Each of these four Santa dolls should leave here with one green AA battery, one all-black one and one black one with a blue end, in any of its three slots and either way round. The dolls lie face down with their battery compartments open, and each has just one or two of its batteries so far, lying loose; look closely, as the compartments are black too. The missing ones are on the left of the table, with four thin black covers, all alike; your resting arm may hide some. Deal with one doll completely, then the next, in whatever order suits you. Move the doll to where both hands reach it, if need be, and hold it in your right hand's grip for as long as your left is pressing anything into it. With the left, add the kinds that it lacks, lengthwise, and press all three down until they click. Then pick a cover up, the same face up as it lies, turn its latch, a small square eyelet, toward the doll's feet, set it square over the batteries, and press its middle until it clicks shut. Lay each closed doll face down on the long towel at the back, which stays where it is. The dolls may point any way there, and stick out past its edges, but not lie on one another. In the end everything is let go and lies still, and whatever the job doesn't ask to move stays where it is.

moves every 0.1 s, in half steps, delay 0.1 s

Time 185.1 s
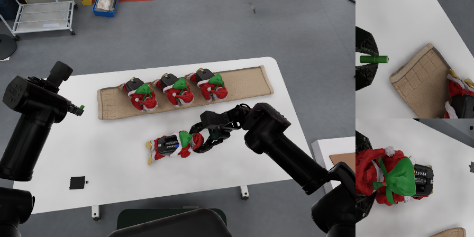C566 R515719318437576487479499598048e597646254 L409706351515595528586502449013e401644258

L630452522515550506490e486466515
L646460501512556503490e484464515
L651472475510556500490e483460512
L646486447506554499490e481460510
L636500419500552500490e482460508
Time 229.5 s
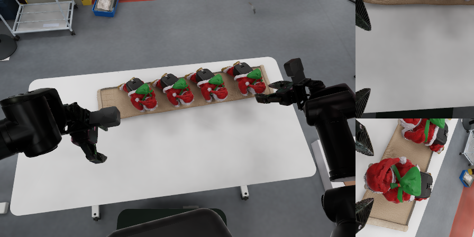C566 R591705372462575554582500557077e603638255 L444695309523597500511497401093e380599254

R525446463500500500517
R527444463502498499507
R517466479
R506488493
R496500499
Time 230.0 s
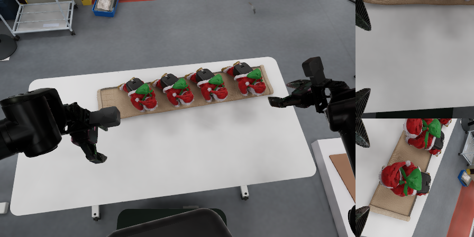C566 R596695365463575554582499557094e612634248 L444695309523597500511497401093e380599254

hold
hold
hold
hold
hold
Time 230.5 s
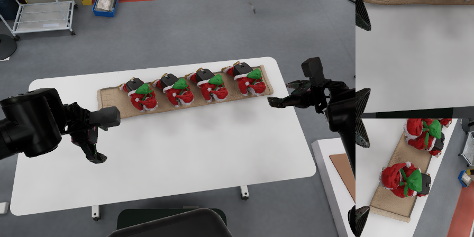C566 R595695365463575554582499557094e612634248 L444695309523597500511497401093e380599254

hold
hold
hold
hold
hold
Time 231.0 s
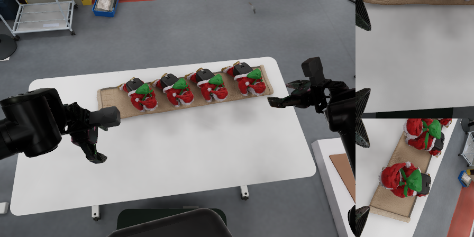C566 R595695365463575554582499557094e612634248 L444695309523597500511497401093e380599254

hold
hold
hold
hold
hold
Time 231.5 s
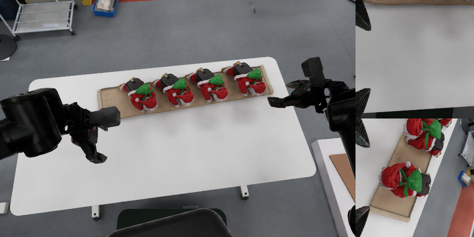C566 R595695365463575554582499557094e612634248 L444695309523597500511497401093e380599254

done
